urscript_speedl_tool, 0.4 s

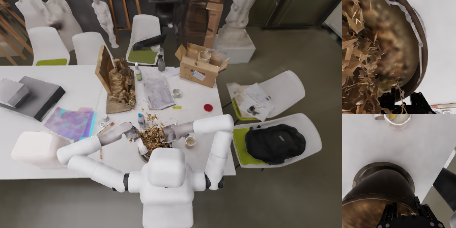R -5 1145 374, -4 100 -3, 36 -1 -93, 36. L -206 1146 435, 9 99 15, -86 15 -48, 28. Camera 1343, 1 87 49, 100 -1 0

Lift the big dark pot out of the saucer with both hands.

speedl(in_tool([-0.002, 0.000, -0.035, 0.00, 0.00, 0.00]), a=5) # right
rq_move(255) # right
speedl(in_tool([-0.004, -0.004, -0.034, 0.00, 0.00, -0.01]), a=5) # left
rq_move(255) # left
